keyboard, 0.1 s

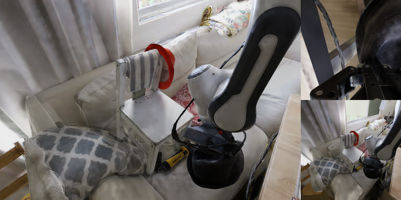R 246 576 310, 38 89 -27, -58 45 68, 10. Camera 842, -4 68 73, 100 6 0

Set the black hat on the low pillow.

> a3 f24 w3 l1 x10
